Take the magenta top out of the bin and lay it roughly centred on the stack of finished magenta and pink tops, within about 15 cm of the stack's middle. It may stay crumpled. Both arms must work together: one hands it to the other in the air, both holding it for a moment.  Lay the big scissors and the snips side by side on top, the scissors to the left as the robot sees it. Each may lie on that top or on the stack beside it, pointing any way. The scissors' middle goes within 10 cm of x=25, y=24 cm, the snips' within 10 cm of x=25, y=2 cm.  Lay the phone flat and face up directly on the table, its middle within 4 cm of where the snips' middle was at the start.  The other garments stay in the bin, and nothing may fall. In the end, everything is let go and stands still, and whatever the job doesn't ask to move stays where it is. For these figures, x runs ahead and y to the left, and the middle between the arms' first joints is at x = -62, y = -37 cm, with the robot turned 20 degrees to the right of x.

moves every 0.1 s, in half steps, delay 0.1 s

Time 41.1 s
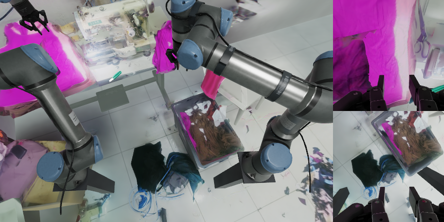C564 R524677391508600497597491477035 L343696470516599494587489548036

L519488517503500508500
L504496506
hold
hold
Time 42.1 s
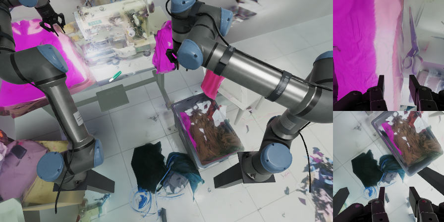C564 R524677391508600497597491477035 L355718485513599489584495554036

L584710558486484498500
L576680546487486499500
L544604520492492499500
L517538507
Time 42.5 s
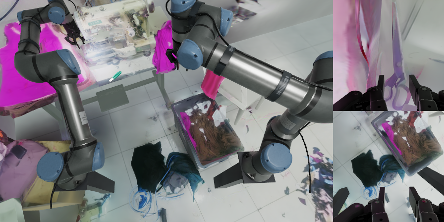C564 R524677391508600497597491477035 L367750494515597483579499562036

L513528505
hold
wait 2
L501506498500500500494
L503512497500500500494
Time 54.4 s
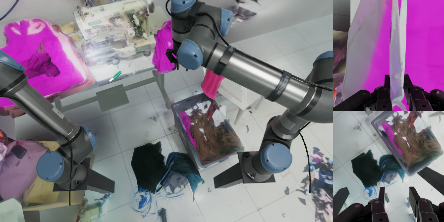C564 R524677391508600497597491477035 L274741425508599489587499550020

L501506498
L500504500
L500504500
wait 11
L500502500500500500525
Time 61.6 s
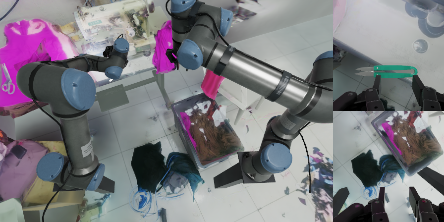C564 R524677391508600497597491477035 L430755444471594519564504577045

L495510507499500502539
L490514509499500502537
L490512509500502500523
L491512507500502500509
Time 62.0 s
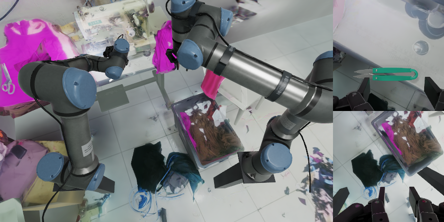C564 R524677391508600497597491477035 L429757445471594519564505577079

L494514504
L493512501
L494510504
L494508504
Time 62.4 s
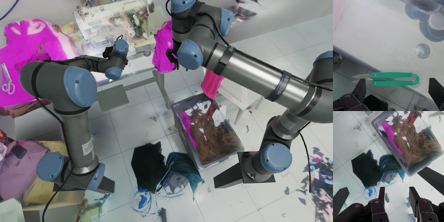C564 R524677391508600497597491477035 L428759446471594519565505576084

L495510502
L495506502
L497506503
L497508503
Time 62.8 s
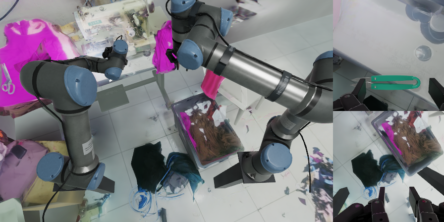C564 R524677391508600497597491477035 L427760446471594519565505576084

L497508503
L497506503
L497504503
L497504503
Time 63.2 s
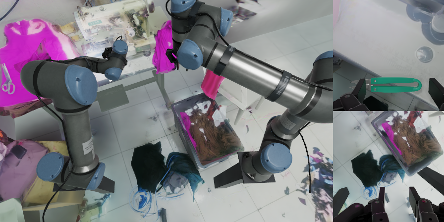C564 R524677391508600497597491477035 L427761447471594519565505576084

L497506503
L497506503
L497506503
L497504503
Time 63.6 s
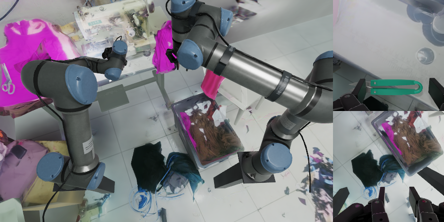C564 R524677391508600497597491477035 L426762447471594519565505576084

L497504503
L499504502
hold
hold
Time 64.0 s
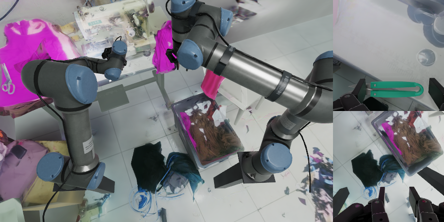C564 R524677391508600497597491477035 L425762447471594519565505576084

hold
hold
L500500500500500500460
L500500500500500500460
L500500500500500500460
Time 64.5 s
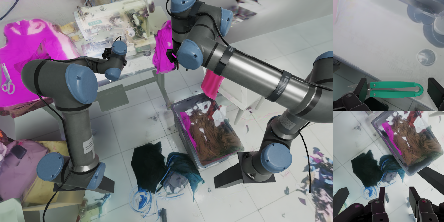C564 R524677391508600497597491477035 L426762448471594519565505576075

L498502499498500499460
L500500496498500499460
L500502494497500501460
L503500493497500501461
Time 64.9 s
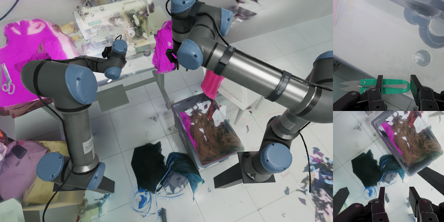C564 R524677391508600497597491477035 L426761448471594520565504576030

L501500492497500501479
L502500494498500499488
L501500498500500500488
L501500498500500500488
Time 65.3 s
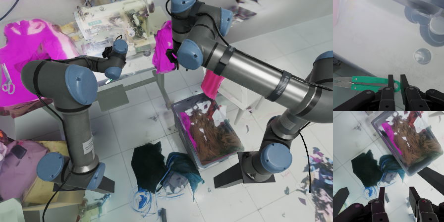C564 R524677391508600497597491477035 L427761447471594519565505576011

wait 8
L497500501500500500514
L497500503
L496500505
L496500505500500500490
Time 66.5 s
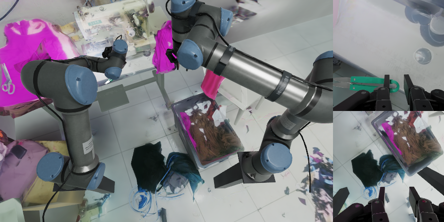C564 R524677391508600497597491477035 L426761447471594519565505576023

L495500507500500500487
L495500507500500500488
L497500507
L497502507
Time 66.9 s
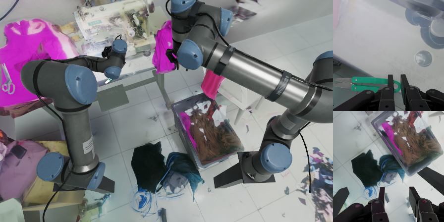C564 R524677391508600497597491477035 L426760448471594519565505576012

L497502507
L495502507
L497500507
L497500507
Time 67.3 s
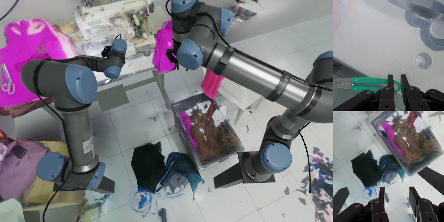C564 R524677391508600497597491477035 L425761449471594519565505576012

L497500507
L498502506
L498502506
L498502504
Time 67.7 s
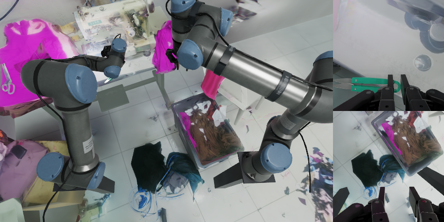C564 R524677391508600497597491477035 L425761449471594519565505576012

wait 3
L495500507
L490500509
L485500511
L485500509
L485500511
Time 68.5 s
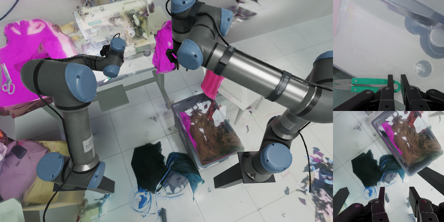C564 R524677391508600497597491477035 L423760451471594519565505576012

L487500510
L490502509
L493502508
L493500508
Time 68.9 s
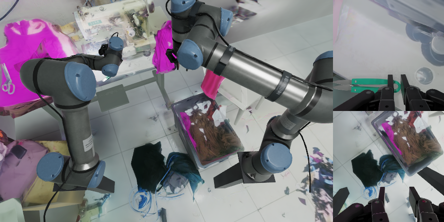C564 R524677391508600497597491477035 L421761452471594519565505576012

L491500507
L494500504
L497498503
L500490500
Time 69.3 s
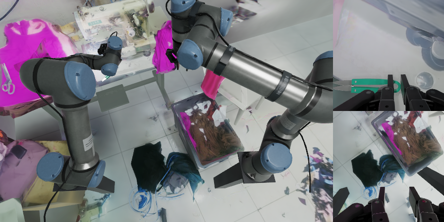C564 R524677391508600497597491477035 L419760453471594519565505576012

L500484500
L499474502
L501472503
L501478503
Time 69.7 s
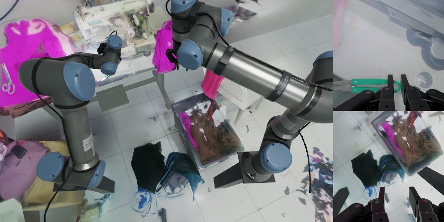C564 R524677391508600497597491477035 L419758453471594518565505576012

L501490503
L501494503
L501496503
L499496502
L499496502
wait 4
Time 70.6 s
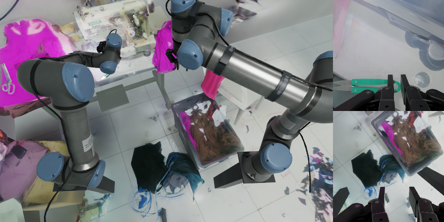C564 R524677391508600497597491477035 L419756453471594519565505576012

L497502501
L496504500
L496508500
L496510498
L494512498
L494510498
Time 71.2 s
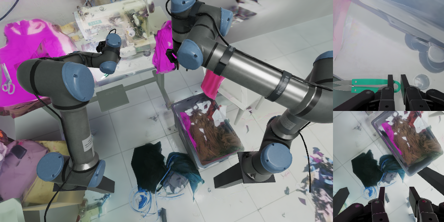C564 R524677391508600497597491477035 L418756454471594519565505576012

L495510496
L497510497
L497512497
L496512498
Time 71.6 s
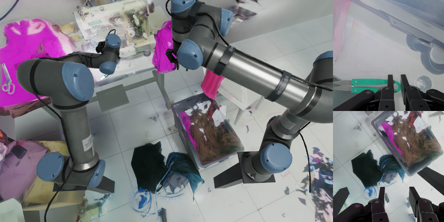C564 R524677391508600497597491477035 L418757454471594519565505576012

L497512497
L497512497
L497512497
L499510497
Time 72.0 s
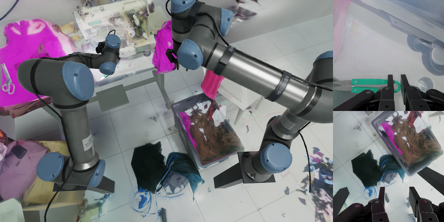C564 R524677391508600497597491477035 L417758454471594519565505576012

L499510497
L499510497
L499512497
L500510496
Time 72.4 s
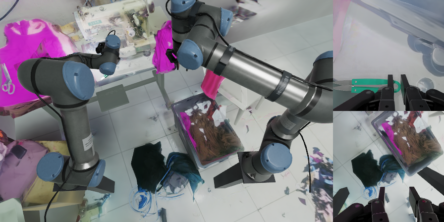C564 R524677391508600497597491477035 L417759454471594519565505576012

L500508496
L502506496
L501506498
L501506498
L501504498
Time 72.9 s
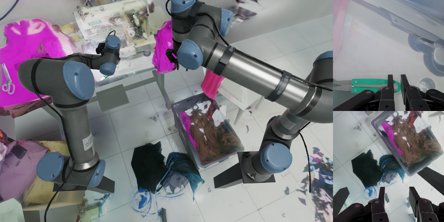C564 R524677391508600497597491477035 L417760454471594519565505576012

hold
hold
L494502493500500500540
L487500488500500500540
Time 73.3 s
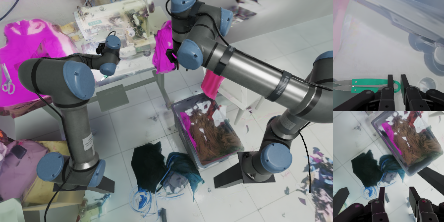C564 R524677391508600497597491477035 L417760454471594519565505576013

L484498487500500500540
L490496494500500500540
L492498494501500498540
L492498494501500498527
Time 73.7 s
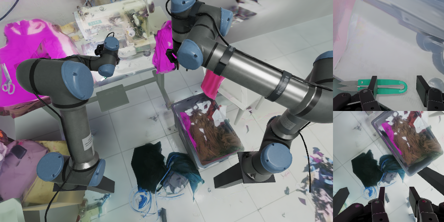C564 R524677391508600497597491477035 L415760452471594518565505576062

L489498491500500500514
L490496494
L492496494
L493498497
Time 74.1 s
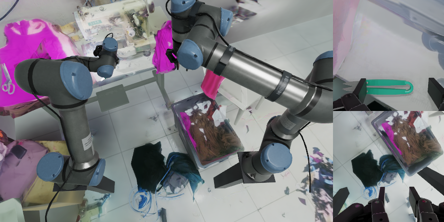C564 R524677391508600497597491477035 L413761450471594518565506576082

L493500495
L493500497
L493500497
L494498498
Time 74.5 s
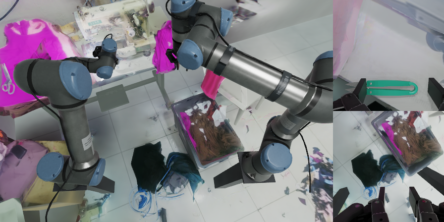C564 R524677391508600497597491477035 L412761449471594518565506576082

L494498498
L496498498
L498500499
L498502499
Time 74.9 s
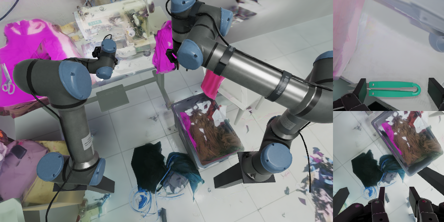C564 R524677391508600497597491477035 L412762449471594518565506576082

L498502499
L498504499
L498504499
L498506499
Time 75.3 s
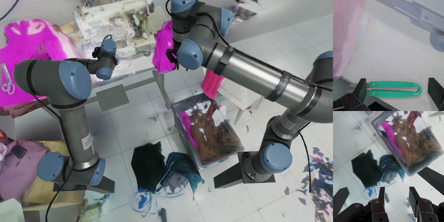C564 R524677391508600497597491477035 L412762449471594518565505576082

L498506499
L498506499
L498506499
L498504499
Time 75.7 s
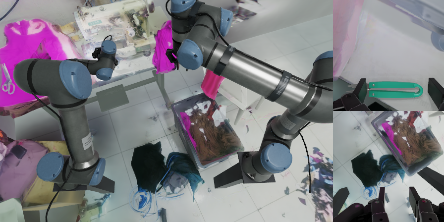C564 R524677391508600497597491477035 L411763448471594518565505576082

hold
hold
hold
hold
L499500502502500501479
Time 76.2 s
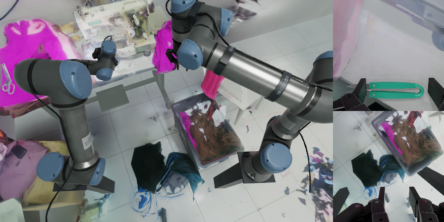C564 R524677391508600497597491477035 L411763448471594518565505576082

L499500502502500501479
L500500500500500500481
L503502499498500499491
L503502499498500499491
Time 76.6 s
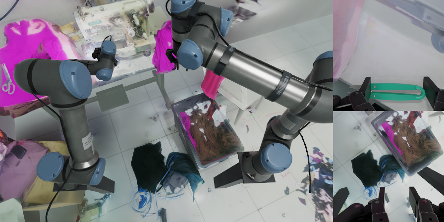C564 R524677391508600497597491477035 L411763449470594519565505576071

L501502498500500500491
hold
hold
hold
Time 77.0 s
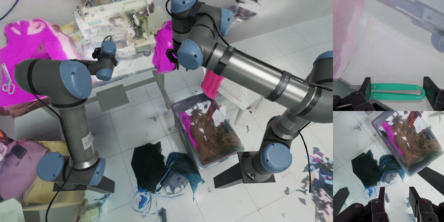C564 R524677391508600497597491477035 L411763449470594519565505576071

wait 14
L500494500501502498490
L497474503501510498490
L491444505503520497490
L485410509507532499490
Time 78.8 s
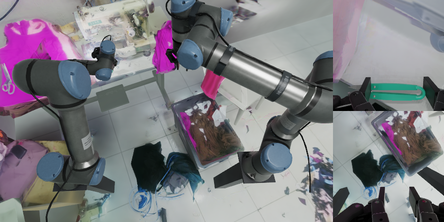C564 R524677391508600497597491477035 L411761449472594520568504574071

L479388509512538498490
L477372508514544502490
L475366503517546505490
L476364496518548509490
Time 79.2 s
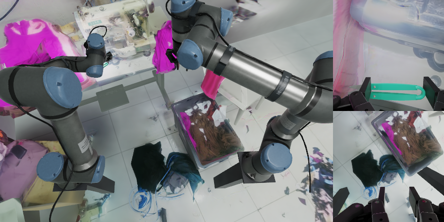C564 R524677391508600497597491477035 L407741450479592533584500555071

L475368492519548512490
L479378489517544511490
L482396486516536513490
L486420486513528510490
